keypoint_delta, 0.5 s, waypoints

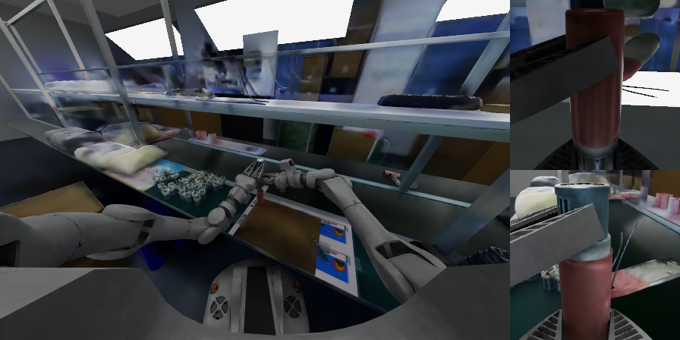R 37 432 666, -76 34 56, 59 0 81, 37. L 28 346 664, 49 -34 80, -85 0 52, 30. Base. Camera 584, 1 50 87, 100 -1 0

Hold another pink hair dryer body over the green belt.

R500500500522500530478500470 L500508500487501508514501491 B500500500
